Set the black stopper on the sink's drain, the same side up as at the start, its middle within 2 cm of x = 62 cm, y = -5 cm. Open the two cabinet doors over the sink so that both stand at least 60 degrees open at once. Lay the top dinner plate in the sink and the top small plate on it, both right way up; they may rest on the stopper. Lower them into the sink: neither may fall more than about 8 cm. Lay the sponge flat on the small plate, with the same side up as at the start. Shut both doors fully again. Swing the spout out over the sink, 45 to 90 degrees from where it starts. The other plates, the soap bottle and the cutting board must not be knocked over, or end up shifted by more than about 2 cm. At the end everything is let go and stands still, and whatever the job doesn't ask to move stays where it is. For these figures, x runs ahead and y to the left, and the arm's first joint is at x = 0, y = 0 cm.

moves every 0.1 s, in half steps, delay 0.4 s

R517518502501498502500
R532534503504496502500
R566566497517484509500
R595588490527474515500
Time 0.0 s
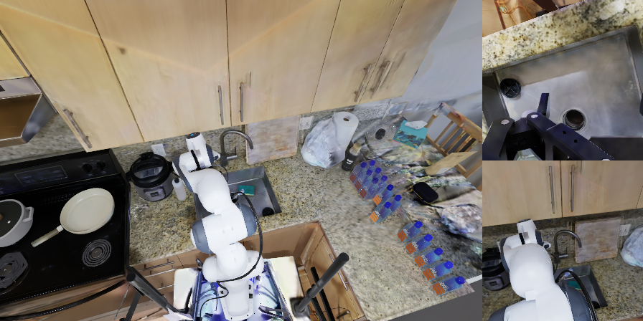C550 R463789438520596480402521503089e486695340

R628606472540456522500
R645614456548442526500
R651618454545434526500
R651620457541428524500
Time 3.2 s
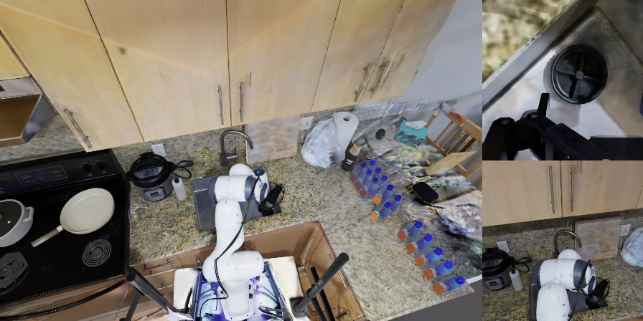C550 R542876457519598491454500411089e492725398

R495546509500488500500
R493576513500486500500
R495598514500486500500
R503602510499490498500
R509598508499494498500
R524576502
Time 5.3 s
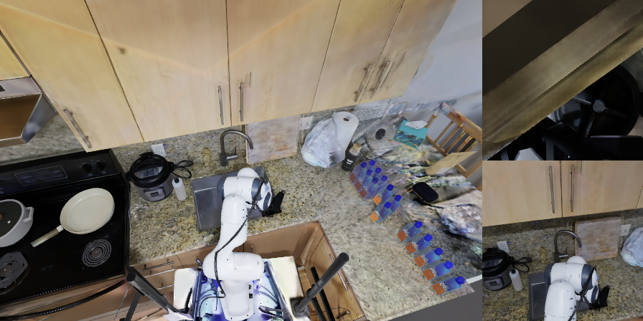C550 R547896457519598493463500407087e499738406

R495468476494506499490
R499478473494506499490
R499482473493506498490
R500482474494506499490
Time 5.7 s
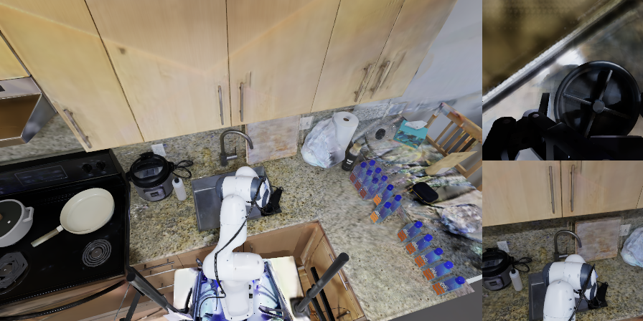C550 R545891461519598495465502406087e498736405

R498480481496506498490
R497484490
R498490494
R498496497
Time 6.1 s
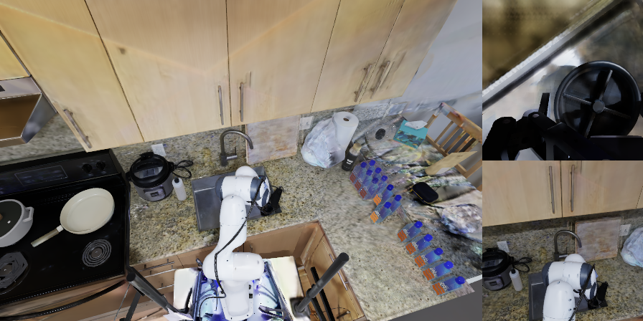C550 R545890460519598493464501407087e497735404

hold
R503504500
R502504503
R502504503
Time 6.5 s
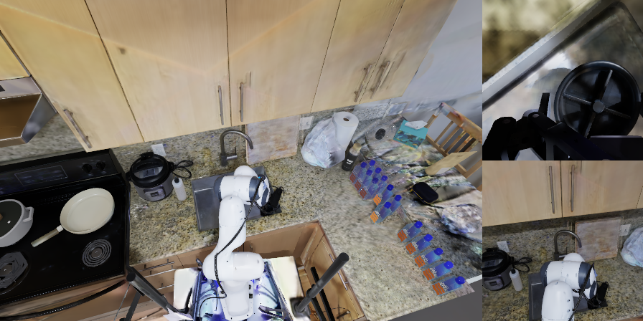C550 R544888458519598492462500408087e496733403

R502504503
R502504503
R502504503
R502504503
R502504503
R502504503
R502504503
R502504503
R502504503
R502504503
R502504506
R502502506
R502502503
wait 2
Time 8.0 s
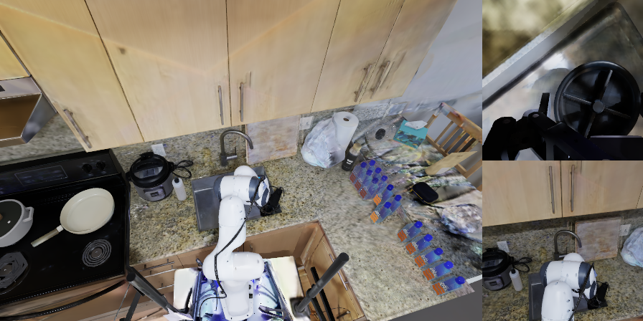C550 R544888458519598492462500408087e496733403

hold
hold
R479496511500510500490
R457492523500522500490
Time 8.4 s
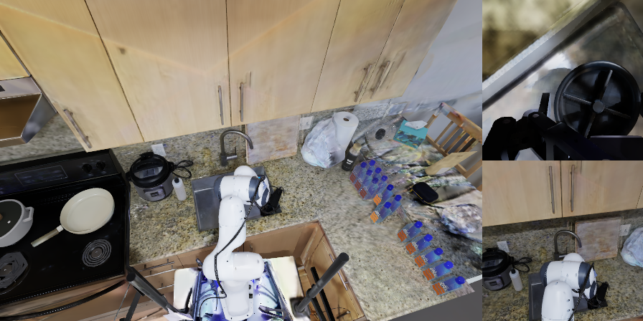C550 R545889458519598492462500408087e496733404

R416486545500542500490
R380484560498558501490
R346486575498574501490
R328490584498584501490
R323498588496590501490
R325504591496592501490
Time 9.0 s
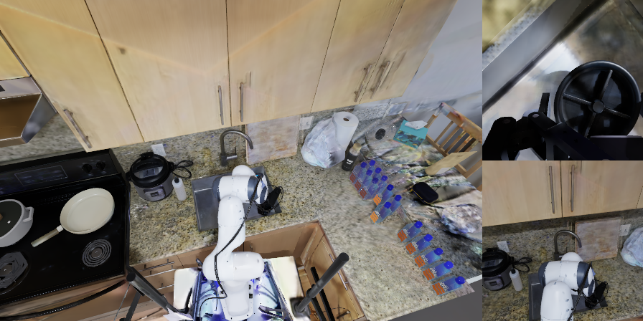C550 R537887463518598490447501415087e492734404

R334510590496592501490
R341514589496590501490
R366522575496576501490
R385530563496562501490
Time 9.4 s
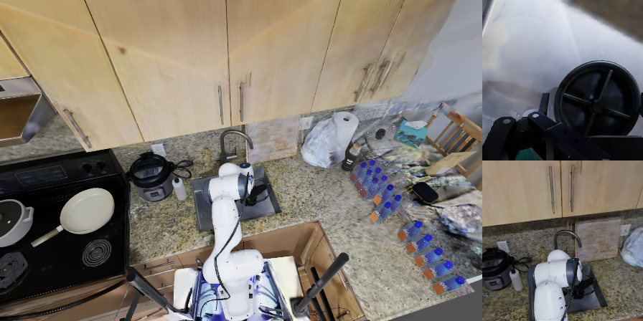C550 R510884476511598484416501446087e481737405

R420546541496542501490
R445558524497528502490
R467560510495516504490
R478554504495508504490
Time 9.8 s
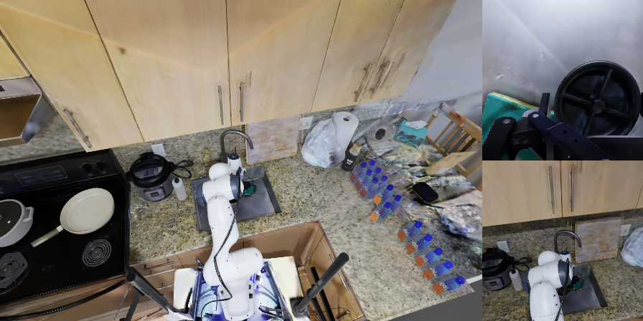C550 R490886488505598481401501483087e475746408

R480542503496506505490
R480530503498504507490
R480518503498504507490
R480512503499504506490
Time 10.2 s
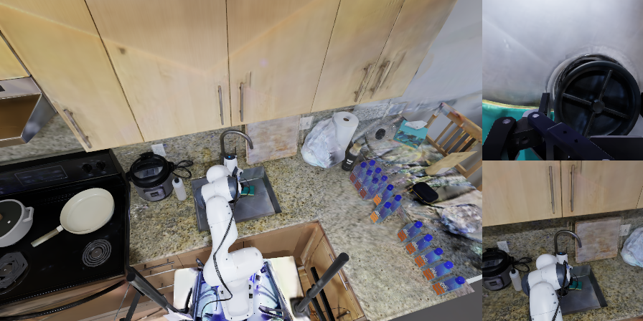C550 R486894491504598480400503494087e473753411

R480512503499502506490
R480512503499502506490
R480512503499502506490
R480512503499502506490
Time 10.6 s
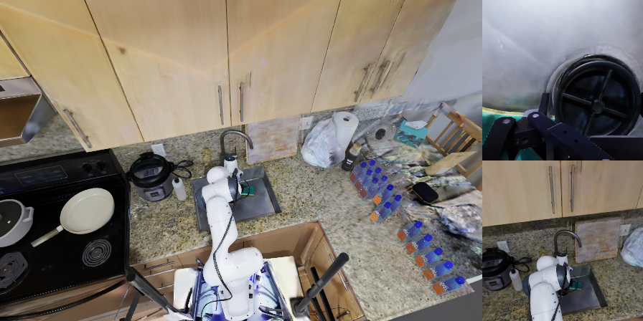C550 R486896491504598480400503494087e473756412

R480512503
R480510503
R483506498
R487500493
R487506493
R484512492
R484512492
R484512492
R484512492
R484512492
R484512492
R484512492
R484512492
R484512492
R486500495
R488488497
R485486497
R482482496
R482482496
R484484495
R482492493
R484498492
R487502493
R490506493
R492506493
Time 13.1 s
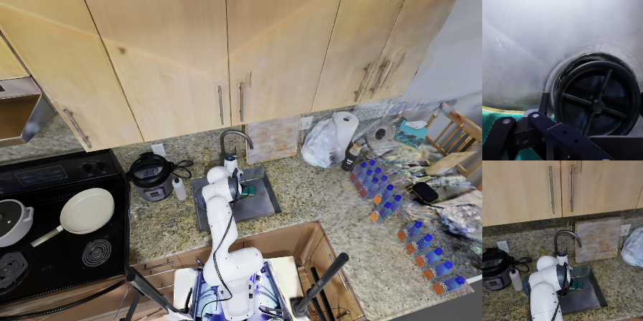C550 R485896491503598480400502495087e473756412

R495504494
R495504494
R495504494
R495504494
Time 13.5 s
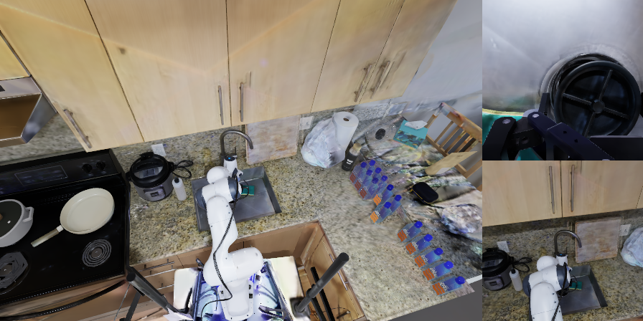C550 R484896491502598480400501495087e473756412

R495504494
R495504494
R495504494
R498502497500500500514
R500500500
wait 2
R500478500
R500458500
R502426496
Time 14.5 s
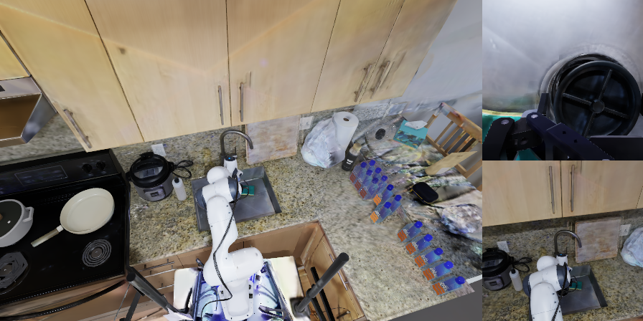C550 R484896491502598480400501495089e473756412

R503398490501500502500
R510362467510498507500
R516334445517496512500
R522314420534492522500
R524304400547490532500
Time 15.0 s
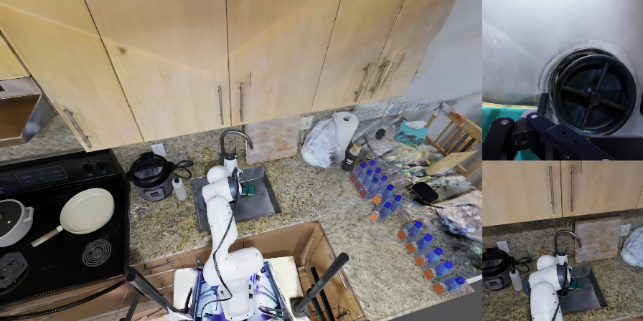C550 R484892493501598482400500495089e474751410

R525300382558488536494
R527300368564486534494
R527298368565486526490
R526298374565488518495
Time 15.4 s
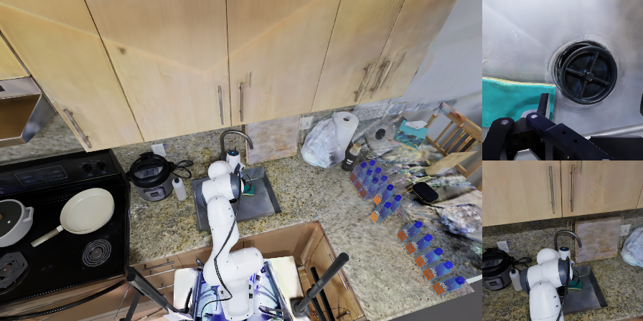C550 R487870493493600497400493494089e478732400

R523298389559490508492
R520298401557492502500
R515298415552494495493
R511300423550496492500
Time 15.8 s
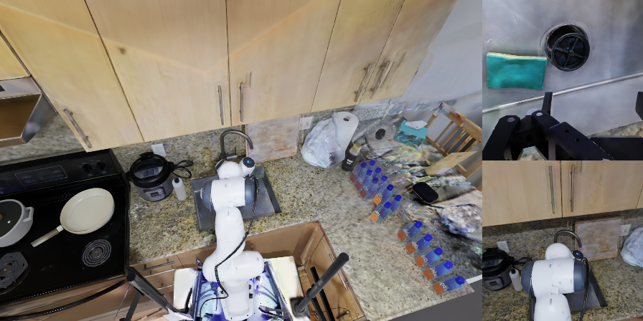C550 R492838480474591533404478485078e489706373

R509302433544498489492
R508304435541500488495
R508306441537502486493
R510310444535504486500
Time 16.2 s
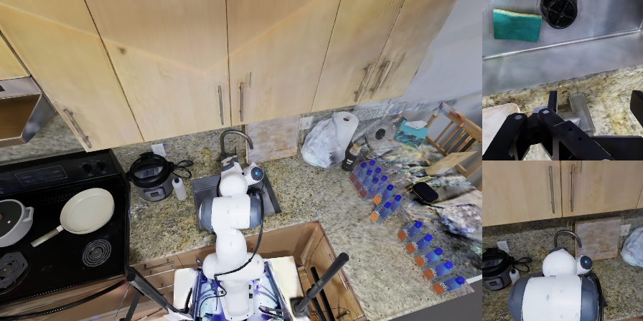C550 R495813473474580553404482480070e491697348

R511312449530506487493
R512314453527508486500
R510318457524508489493
R507322460520506490500
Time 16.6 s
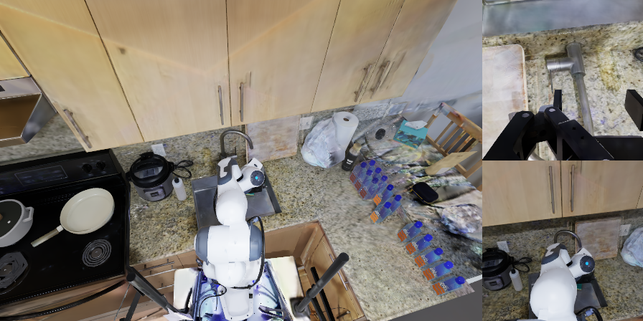C550 R496782469479569569403491478062e488696322

R508322464517506492494
R508318471515506493500
R510316477512504496500
R509316483510504497500
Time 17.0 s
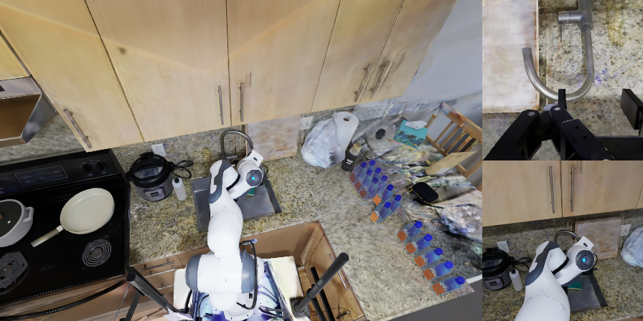C550 R498753465486558580402501483054e482702304

R511318489507502500500
R512318493504502502500
R513320500502502506500
R516320505500502507500
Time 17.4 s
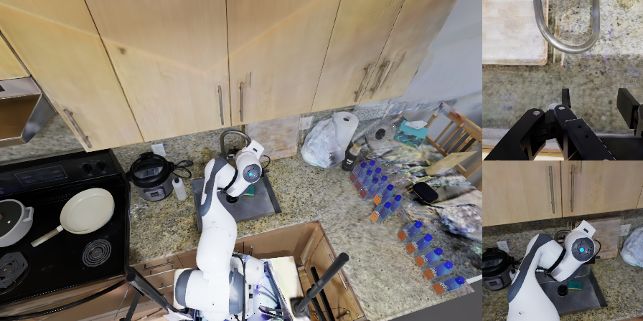C550 R499721461490550586401505486051e475707295

R518338517498500507500
R520356525496500508500
R518394534495500506500
R518424539494500505500
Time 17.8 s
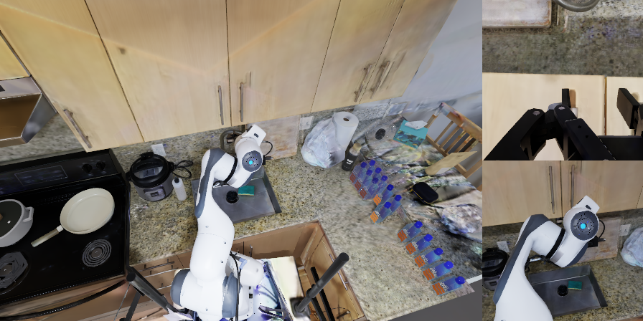C550 R499696460491546588401504487051e474706296

R514458532494500502500
R513480523493500500500
R511494511494500499500
R511498504
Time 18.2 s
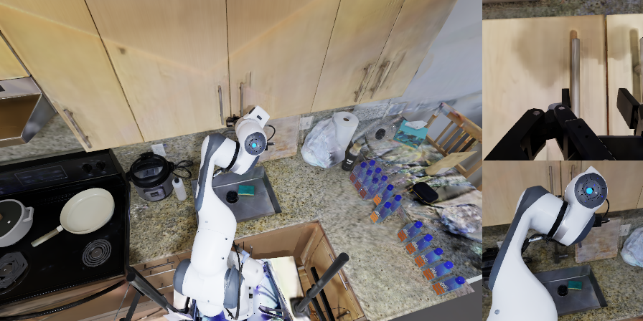C550 R500676463489544589401500487051e475703303

R510500500
R509500498
R509500498
R507500500
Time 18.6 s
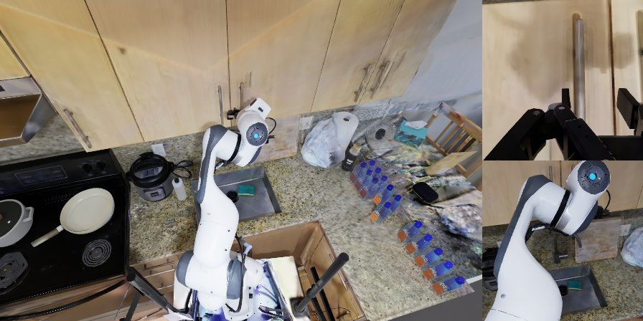C550 R500674465488545589401500487051e477701306

R504500499
hold
hold
hold
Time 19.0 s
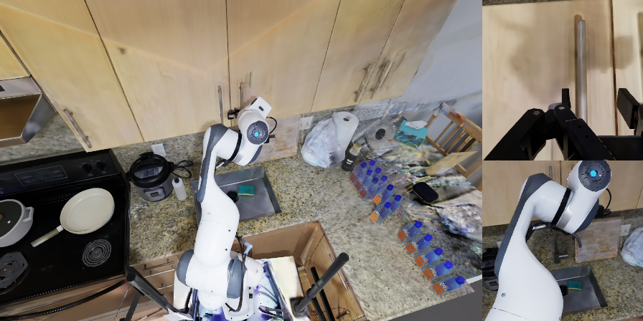C550 R501674465489546588401500487051e477701307

hold
R498510517500500500493
R497518535500500500493
R497526555500500500485
R495530572502500499491
R494526570503500500481
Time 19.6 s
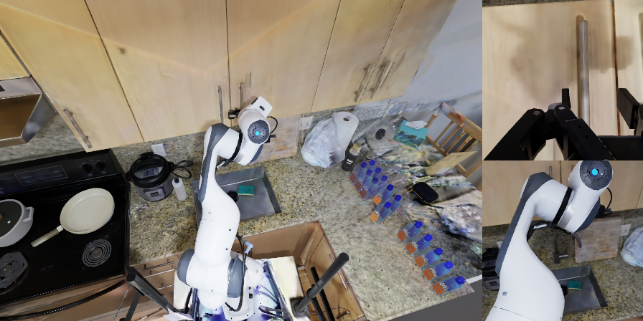C550 R502674465489547588401500487050e477700308

R492520565504500499488
R493508543504500499468
R491498525506500498477
R491490512507500500478
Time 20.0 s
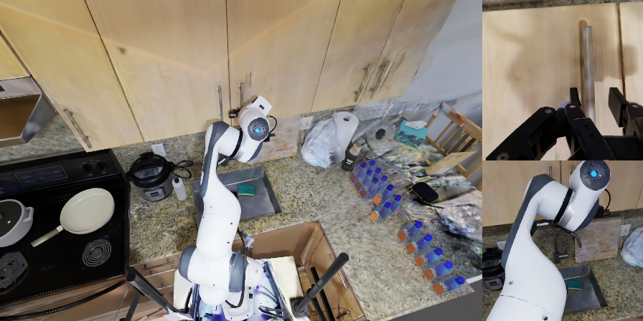C550 R502680472489549587401499487033e478699311

R499490508507502500487
R507490492507500500489
R513490475507500500489
R524490449507498500489
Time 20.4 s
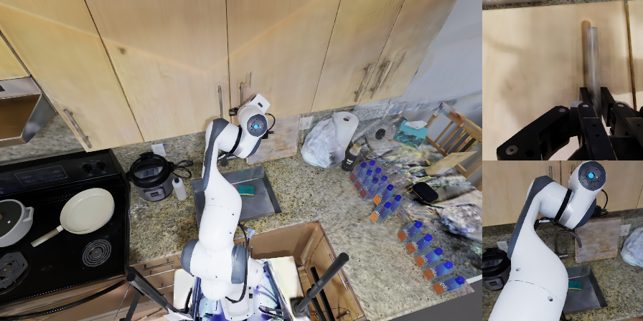C550 R501682476488549586401499487012e479698315

R535490425507496500490
R554490393507496500490
R568488372507494500490
R584488363509494498490
R594488360510494500490
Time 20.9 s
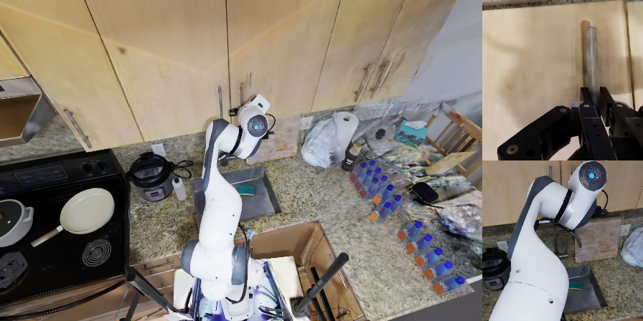C550 R502682473487550586401499486012e480699312

R601488369512494499490
R606488378512494499490
R610488393512494499490
R610488403512492499490
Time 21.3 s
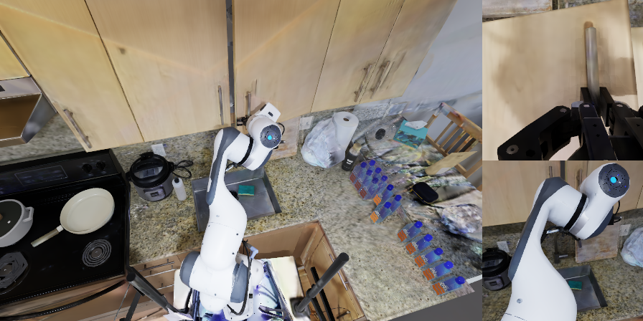C550 R511682455485551584402499483012e480702302

R614488415510492497490
R614488422509490498490
R617488433506488498490
R619488439505488496490
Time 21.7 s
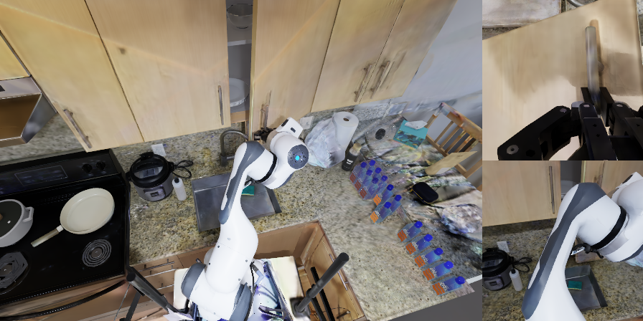C550 R528681437482550585402498480012e482706294

R621488447503486498490
R623488453503486498490
R618488463503486498490
R615486469502488496490
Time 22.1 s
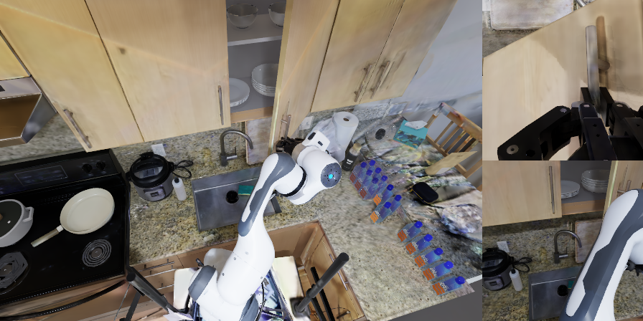C550 R548681424480548586402499478012e488707292

R593486479502490496490
R573486484502490496490
R543486490502492496490
R521486494503492498490
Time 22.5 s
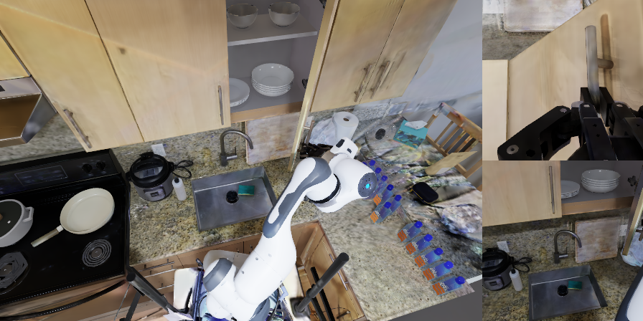C550 R566681418477547585403498475012e497705296

R508486497503494498490
R500486497506494498490
R499486498506494498490
R499486498506494498490
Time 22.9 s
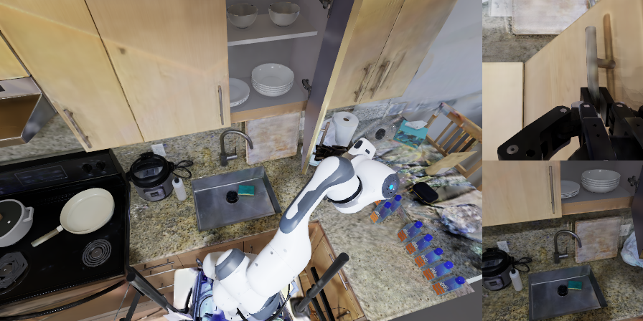C550 R576681416475548584404498473012e503703300

R498486497506494498490
R496486498506496498490
R496486498507496500490
R496486498507496500490
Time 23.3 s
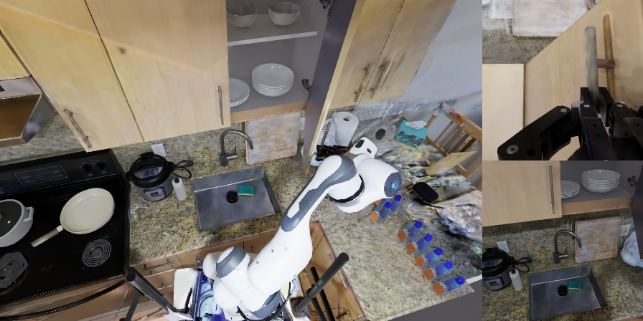C550 R576681416475549584404499472012e504703301

R496486498507496500490
R493486498506498501490
R493486498
R493486498
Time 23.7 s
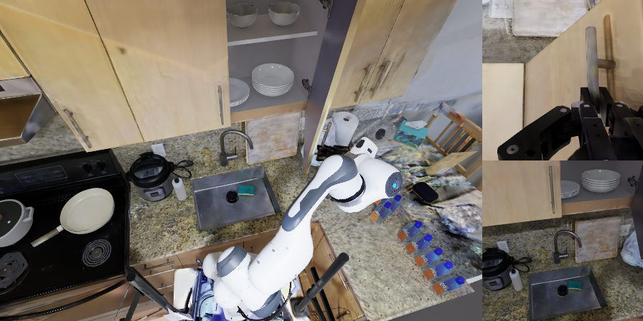C550 R576681416475549584404499472012e504703302

R497494500503500500519
R498500501498502501519
R498500501498502501519
R498504501498502501510
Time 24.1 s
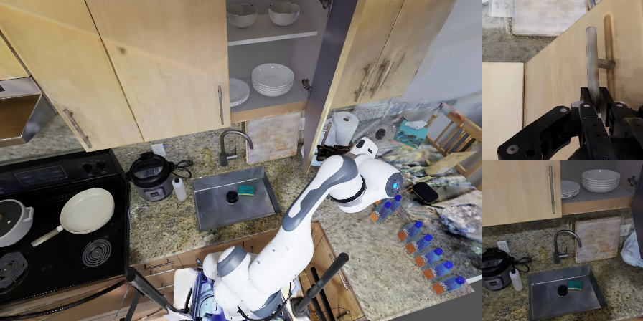C550 R576681416475549584404499471012e504703302

R505500486
R510492470
R510486457491502502500
R508484451487504503500
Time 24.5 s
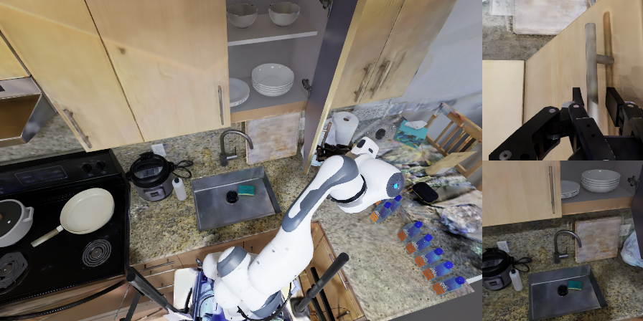C550 R576680415475548584404501471031e504703302

R503488452469512499500
R503492458451520495500
R498492461431530490500
R494488466418536485500
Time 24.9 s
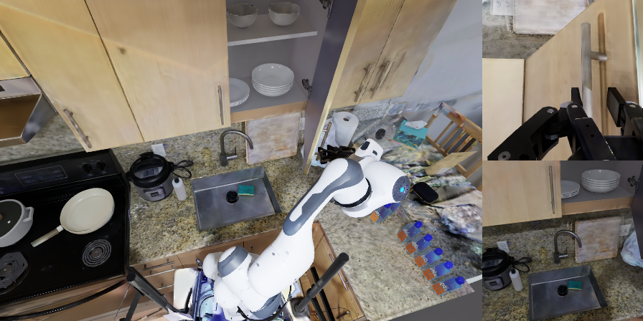C550 R577676408475549583404500471031e504703302

R485480477417542481504
R475472484420546475500
R453458491438550472507
R431448492454550467500
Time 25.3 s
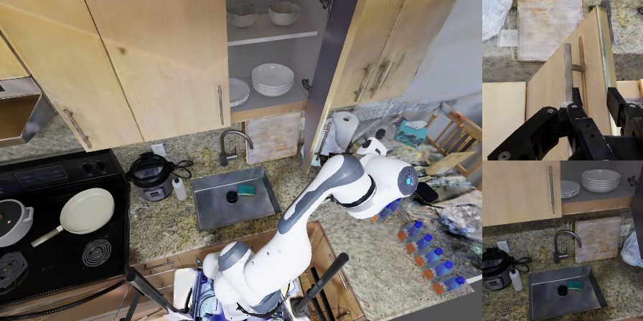C550 R575675397482570569402496478031e505701309

R398434498482546466506
R370426499504542466500
R349430513528530471507
R335440528544522471500
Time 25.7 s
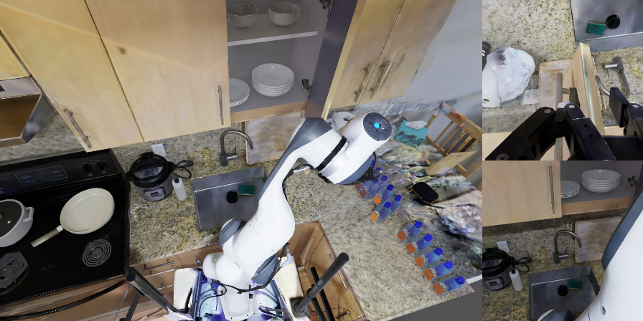C550 R566670394504591542400505498038e503697322

R331466552551510478506
R330490570555504483500
R336522596554494491505
R343544614553488497500
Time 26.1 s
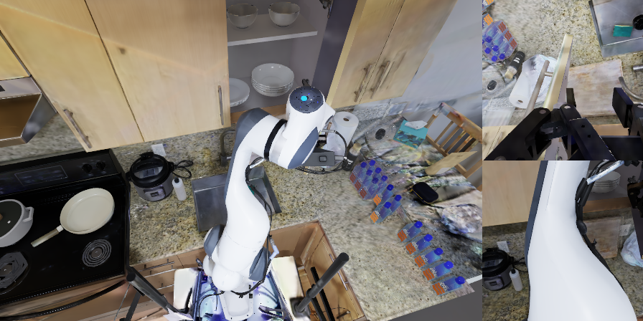C550 R545655395525585546403520516045e494698316

R352570632549478505500
R356584641547470512500
R364598648543464517500
R371604650540462520500
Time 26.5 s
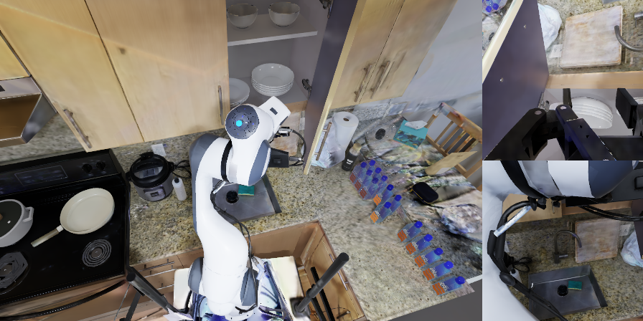C550 R519649406529567568404521520051e486704298

R379608651537462522500
R386608651533462523500
R406602640526466520500
R422592628522470516500
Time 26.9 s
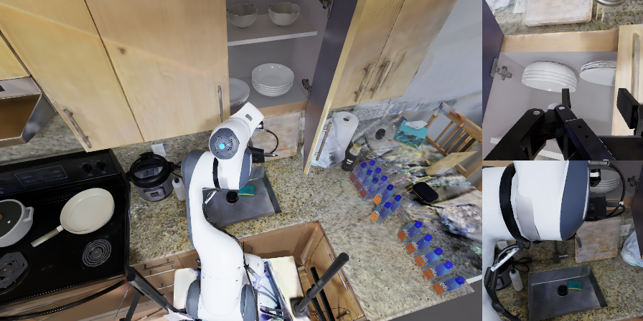C550 R500656427512551585401512506051e487709289

R444572604515478509500
R459554582511486504500
R472534549507492502500
R481522525507496500500
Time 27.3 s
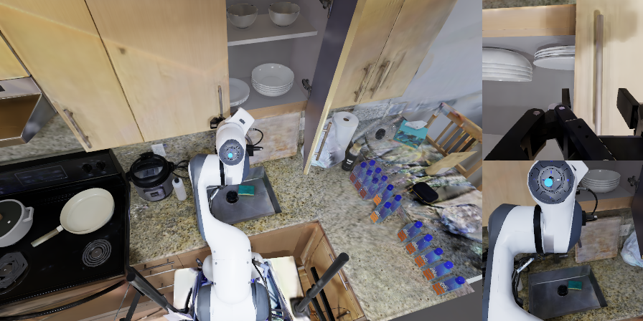C550 R486668449491539592401502490051e494709289

R485516509506496498500
R487514503504496499500
R486516501
R487516503
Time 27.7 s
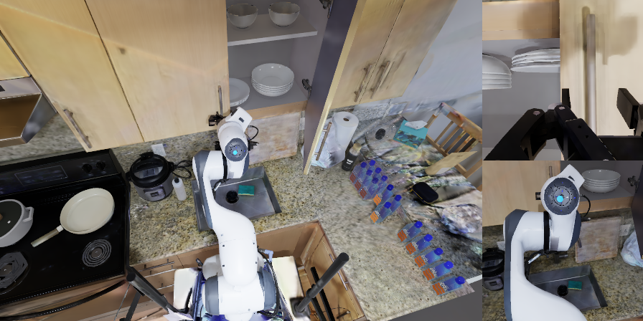C550 R482674459486536592401499485051e498706294

R488516501
R492514499
R496508498
R498502497
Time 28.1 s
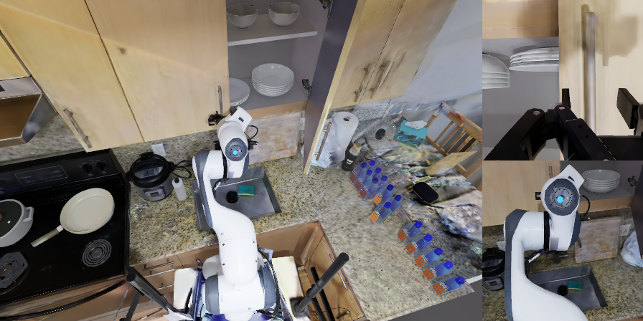C550 R481674459485535593401499484051e498706295

hold
hold
hold
hold
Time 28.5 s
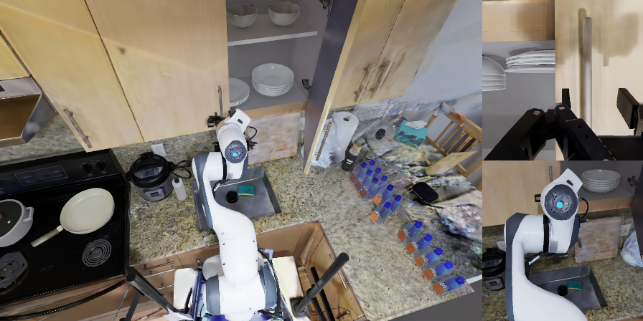C550 R481675459484534593401500484051e498706294

hold
R496508518500502500493
R494514538500502500493
R491520557500502500485
R490524573500502500491
R492520572500502500481
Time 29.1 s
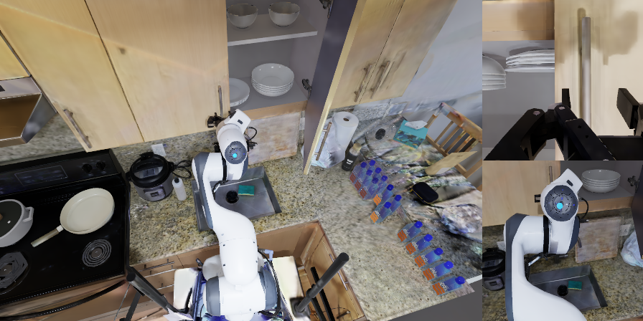C550 R480675459484534593401500483050e498706295

R492514565500502500488
R494504545500500500468
R496494528500500500477
R499486516500500500478
